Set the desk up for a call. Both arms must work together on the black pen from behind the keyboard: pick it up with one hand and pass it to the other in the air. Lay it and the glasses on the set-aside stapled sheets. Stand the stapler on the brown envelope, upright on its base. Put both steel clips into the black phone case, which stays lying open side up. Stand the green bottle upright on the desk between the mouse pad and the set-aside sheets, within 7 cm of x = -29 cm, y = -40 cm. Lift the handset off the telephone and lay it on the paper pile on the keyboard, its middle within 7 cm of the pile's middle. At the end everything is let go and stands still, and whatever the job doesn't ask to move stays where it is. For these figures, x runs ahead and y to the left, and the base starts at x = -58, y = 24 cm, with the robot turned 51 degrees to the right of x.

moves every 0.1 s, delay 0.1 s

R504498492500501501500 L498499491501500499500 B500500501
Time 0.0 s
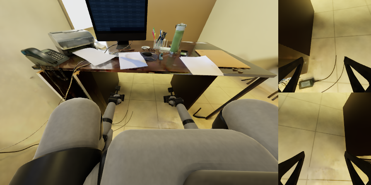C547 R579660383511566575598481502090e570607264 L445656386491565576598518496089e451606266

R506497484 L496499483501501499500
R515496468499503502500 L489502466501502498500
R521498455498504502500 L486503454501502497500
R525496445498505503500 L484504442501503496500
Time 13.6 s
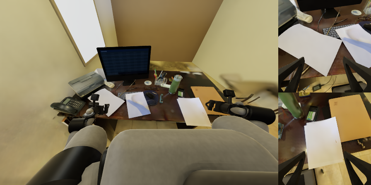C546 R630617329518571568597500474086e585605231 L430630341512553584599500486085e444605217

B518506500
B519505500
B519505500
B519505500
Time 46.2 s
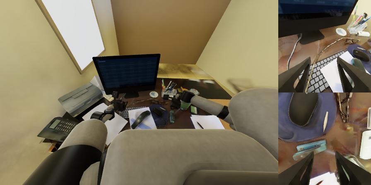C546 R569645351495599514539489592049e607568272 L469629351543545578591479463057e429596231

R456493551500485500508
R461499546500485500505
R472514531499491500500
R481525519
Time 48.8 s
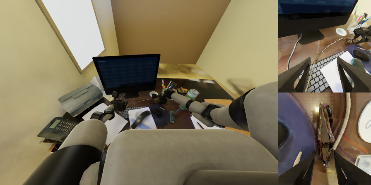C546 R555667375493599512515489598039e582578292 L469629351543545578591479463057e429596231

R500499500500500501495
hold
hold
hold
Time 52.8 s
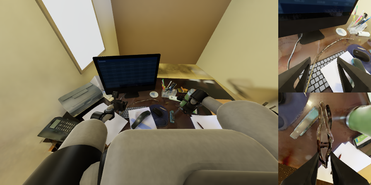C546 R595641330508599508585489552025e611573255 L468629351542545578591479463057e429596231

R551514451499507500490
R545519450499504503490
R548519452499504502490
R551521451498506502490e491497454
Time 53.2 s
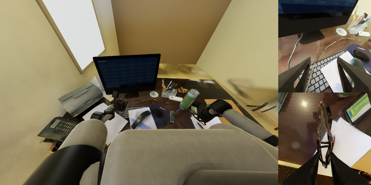C546 R617643315509599511590487541025e612574233 L469629351543545578591479463057e429596231

R553519456499506502490e485505460
R555516461501506502490
R552520466502506501490
R551524470502506500490
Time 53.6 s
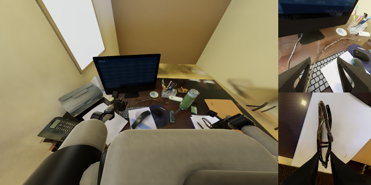C546 R639650299507599511593489534025e607577220 L469629351543545578591479463057e429596231

R534529482501503501490
R520532491e490518507
R510521501e489519507
R505512505
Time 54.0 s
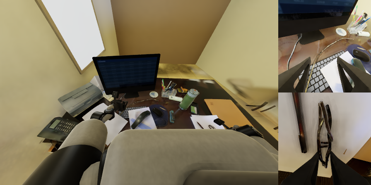C546 R650663291507599510595491531025e604581218 L469629351543545578591479463057e429596231

R504507503
R504505501
R505502500501500498520
R505500499501501498520e495505500
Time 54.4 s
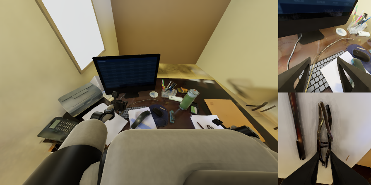C546 R650666293505599511595492531027e602584220 L469629351543545578591479463057e429596231

R504499500501500498516e495505500
hold
hold
hold
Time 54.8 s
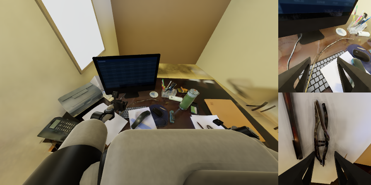C546 R651666292507599512595489530044e601585220 L469629351543545578591479463057e429596231

hold
hold
hold
hold
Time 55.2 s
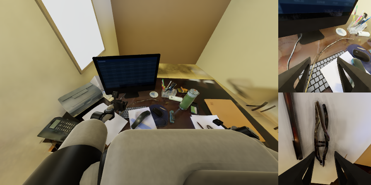C546 R651666293507599512595489530044e601585220 L469629351543545578591479463057e429596231

hold
R500491499
R500482499
R495466502500501500500
R488460502499502501500
R469467514499505504500e497503501
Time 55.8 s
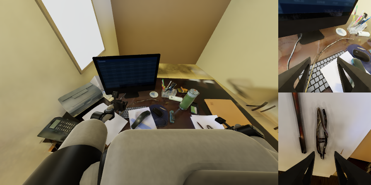C546 R650657294507599513595490529044e601584218 L469629351543545578591479463057e429596231

R454477523499509507500e498508512
R443485531501510509500
R447483533502510507500
R446485532503509506506
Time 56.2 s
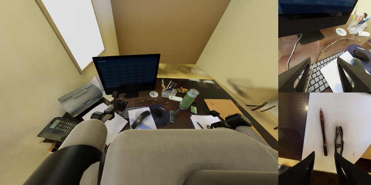C546 R631649302499599510598500518044e600586222 L469629351543545578591479463057e429596231

R446486531503509506506
R446489530509507503505
R445488529515504499500
R443492526516504498500 L500498501
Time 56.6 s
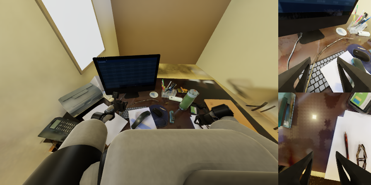C546 R608646315493597522599504510050e597593230 L468631351542546578591479463057e429596231

R442497522515503499500
R447500522516503500500
R454503522516502499500
R466515516505507499500
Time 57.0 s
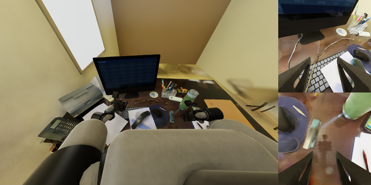C546 R585645326496590544600500508050e584602229 L468631351542545578591479463057e429596231

R476521513497511500500
R492516514496511499500
R496511512497508499500
R499509505497505499500
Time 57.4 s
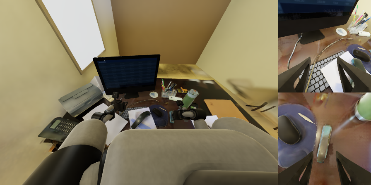C546 R575652332501590544600501496050e573608233 L468631351542546578591479463057e429596231

R499507502498503499500
R502503500
R502502499e492501502
R503500499e493501501
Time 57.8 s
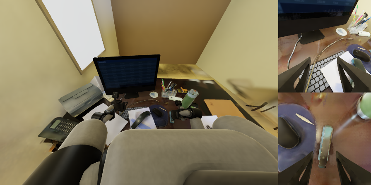C546 R575655333503590543600500493050e570609236 L468631351542546578591479463057e429596231

R498500498
R497499497
R498499497
R500499498
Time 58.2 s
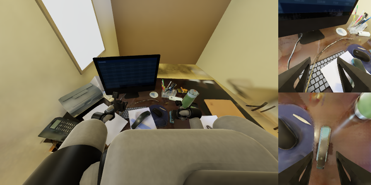C546 R575655333504590543600499492050e568610236 L468631351542546578591479463057e429596231

hold
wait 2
R500507504500505500500
R499515507500510500500
R499522509500511501493
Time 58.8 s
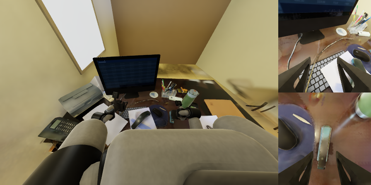C546 R575657333505591542599500489050e566610237 L468631351542546578591479463057e429596231

R501520512500510500493
R504515511500506499493e477503512
R502511509e482501509
R499507506
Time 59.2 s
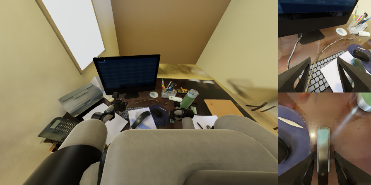C546 R576665336510591540598499478042e558612241 L468631351542546578591479463057e429596231

R499505505
R501502504501500500491
R500500504501500500491
R500500502
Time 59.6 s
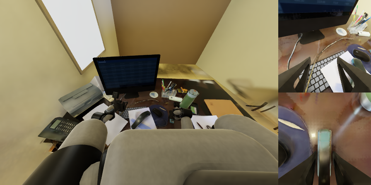C546 R575666337509591540597500478034e556612242 L468631351542546578591479463057e429596231

R500499502
R501499502
R501499502
R501500502501500500477
R500500501501500500477
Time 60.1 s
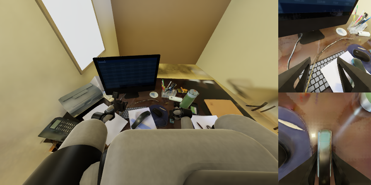C546 R575666338509591540598500478025e556612243 L468631351542546578591479463057e429596231

R500499500500500500489e495499500
R500499500500500500490
R499499499500501500490
R499500499500500500490
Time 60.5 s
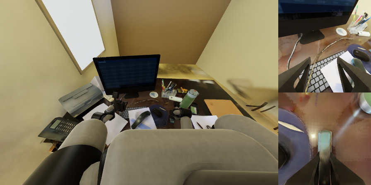C546 R576666338510591541597500478019e555612243 L468631351542546578591479463057e429596231

R499491499
R500483499
R501473492501497500490
R503468484502493499490
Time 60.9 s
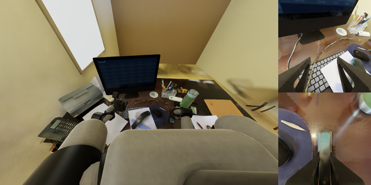C546 R575663337509591541598500479019e556612241 L468631351542546578591479463057e429596231

R505472478503490499490
R508482473502490499490
R506489477501492498490
R504491484501495498490
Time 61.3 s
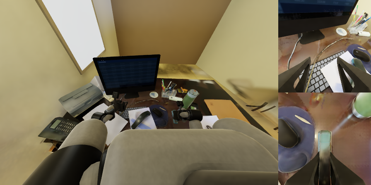C546 R576653330503589546600501491019e563610232 L468631351542546578591479463057e429596231

R502494493
R506495499
R506495502
R505495502
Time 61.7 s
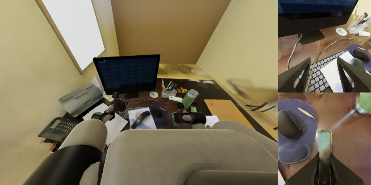C546 R574652326500589545600502495019e567609228 L468631351542546578591479463057e429596231

R506495502
R505496502
R504497501
R503498501
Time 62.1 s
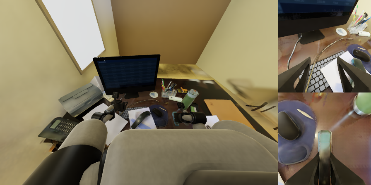C546 R575652327501589546600501495019e567609228 L468631351542546578591479463057e429596231

R502498501
hold
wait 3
R509498497500501500490 L509499500501502500500
R517496494500502501490 L518498500503503500500
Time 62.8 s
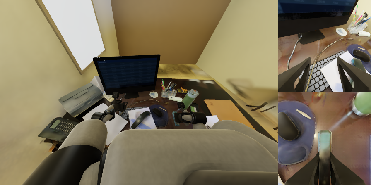C546 R577651327503589546600500494019e567609228 L469631351543545578590479463057e429597231

R529494490499504501490 L533497501505505499508
R537495487499506501490 L542496502507506499508
R549495487498508501490 L552495503510507499510
R552498487497508503490 L556494504512507499507e511507517
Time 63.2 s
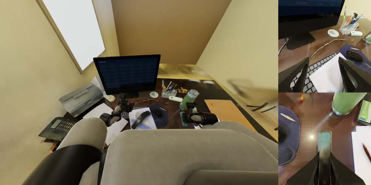C546 R592648324508588547599498486019e571607227 L485631351550539577586482453066e431598234

R557500492497509503490 L560494504511508499509e514508520
R558496501498509502490e528490515 L558492506512507500506
R558496508498509502490e531488523 L559491507512507499509
R563496512498510500490 L561492505511508498507
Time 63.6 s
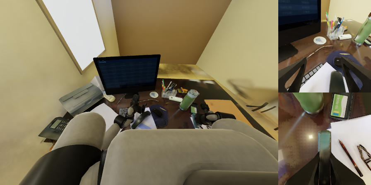C546 R616648320512590542596501472019e579605230 L510630351560526576580490441077e438602241

R555496518500508501490 L554492506510507498508
R546496520501507501490 L550491506510506498505
R534496517501505501490 L537493505508505499505
R524497515500503501490 L528495503505504499500
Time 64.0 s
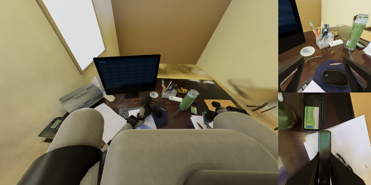C546 R638648325518591538592499460019e588600241 L532629352568515572573497432086e448606247

R513499511 L517495503503502499500
R508499509500501502490 L512496502502501499500
R502500504 L507496501
R498501503e504496500 L503498501
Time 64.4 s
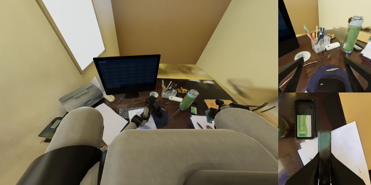C546 R645647329519591538590499457019e592598246 L538628353570511570571499430088e453607250

R497501501e504496498 L501498501
R499501500
R499502499
R499502498
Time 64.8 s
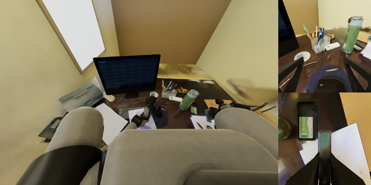C546 R645647330518590539590500457019e593597247 L538628353570511570571499430088e453607250

R498502499
R498501500
hold
hold
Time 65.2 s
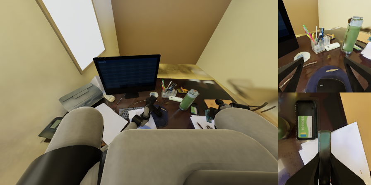C546 R645647329518591538590500457019e593597247 L539628353570511570571499430088e453608250

hold
B499496500
B498491500
B498486500
B497483500
B497481500
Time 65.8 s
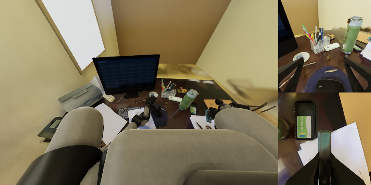C546 R645647329518591538590500457019e593597247 L539628353570511570571499430088e454608250

B496481500
B496481500
B496481500
B496481500
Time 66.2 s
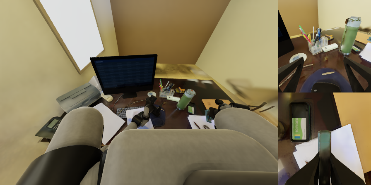C546 R646647329518591538591500458019e595597246 L540628352570511571571499430088e455607249

B496481500
B496482500
B496482500
B496482500
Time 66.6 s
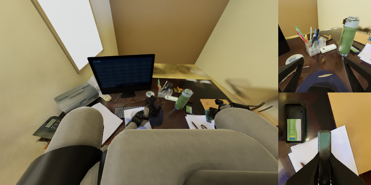C546 R645648327517591538591500458019e594597243 L539628349570511571571499430088e455608246

B497481500
B497481500
B497481500
B496481500
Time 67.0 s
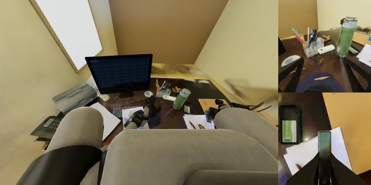C545 R649648333517591538591500459019e599598249 L543629354569511572572499431088e460608249

B496481500
B496481500
B496481500
B496481500
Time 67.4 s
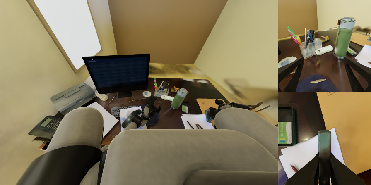C546 R649650330517591538591500459019e598599246 L543630352569511571572499430088e459610248

B496482500
B496482500
B496482500
B496481500
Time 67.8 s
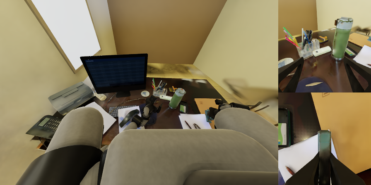C546 R647643329517591538591500459019e597592246 L541623351569511571572499430088e457603247

B497481500
B497481500
B497481500
B496481500
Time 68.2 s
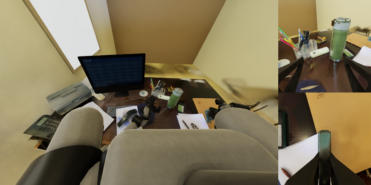C545 R650648329517591538591500458019e598598246 L543629352570511571572499430088e459608248

B496481500
B496481500
B496481500
B496482500
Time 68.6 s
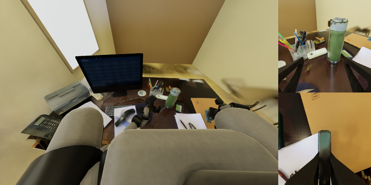C546 R648649329517591538591500459019e597598246 L542629351569511571572499430088e458609247

B496482500
B496482500
B496481500
B496481500
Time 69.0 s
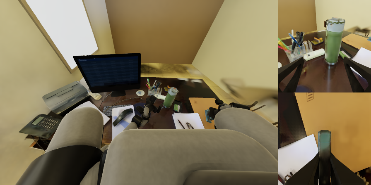C546 R646644329517591538591500458019e595594246 L540625352570511571572499430088e456604248

B497481500
B497481500
B497481500
B496481500
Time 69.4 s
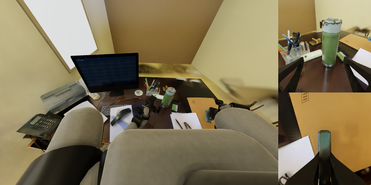C547 R648646326518591538590500457019e596596243 L542627349570511570571499429088e456606247

B496481500
B496481500
B496482500
B496482500
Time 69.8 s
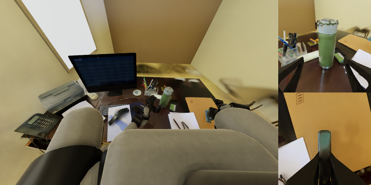C546 R648648329518591538591500457019e596598246 L542629352570511571571499430088e457608249

B497486500
B498491500
hold
hold
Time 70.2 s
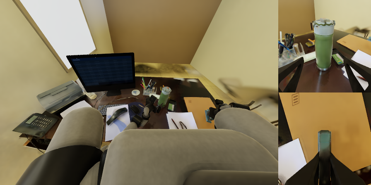C546 R647650331517591538591500458019e596600248 L541631354569511571572499430088e457610250

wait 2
R500506506 L505500505
R500512512 L510500511
R501519521 L515499514
R504521526502500498490 L517497515501501500500
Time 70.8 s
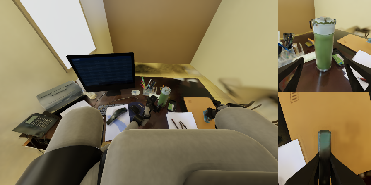C546 R646655334516592537591501459019e596600250 L543632356569511571572499430088e459611253

R502521519 L515498514
R501519510 L512497513
R502513504 L509497509
R502507504 L506497506
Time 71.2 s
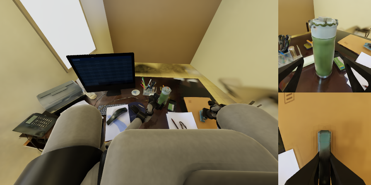C546 R647665339516591538591501458019e595599256 L548633362570512571571500430088e464611258

R500503505 L503498503
R500501505 L501498501
R500499504501500499530 L500497500
R500499503501500499530 L500498500
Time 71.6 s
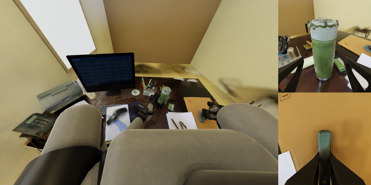C546 R647667339517591538591500458022e595599257 L549632363570511571571499430088e465611259

R500498503501500499522
R500499502 L500498500
L500498500
R500499502
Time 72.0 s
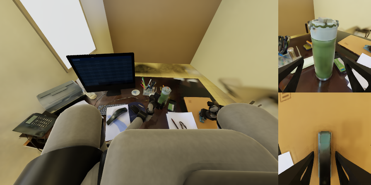C546 R647667339517591539591500458047e595599257 L549632363570511571571500430088e466611259

R500498502
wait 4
R499492498 L506500506
R498485497 L513501513
R498473494 L518500518
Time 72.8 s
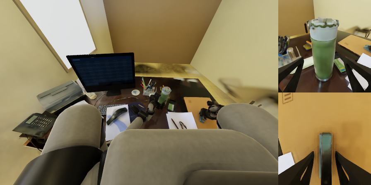C546 R647665341518590539591500459047e595600256 L551633364570511571571500430088e467611260

R498468489 L520497520501499499500
R498472489 L519497521
R499478490 L517498521
R499485491 L512498517
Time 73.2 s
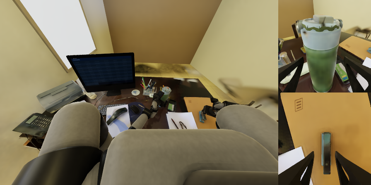C546 R645653339518590540591500459047e595600254 L559634370570511571571500430088e475609267

R500489493 L510497512
R500494495 L506498508
R501497496 L503499506
R501499496 L501499504500500500492
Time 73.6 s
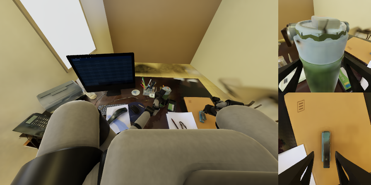C546 R645650338518590540591500459047e595600253 L562634374570510571571500430088e480608271

R501499496e505496497 L500499502500500500492
R501499496e505496497 L499499501500500500495
R502499496
R501500497
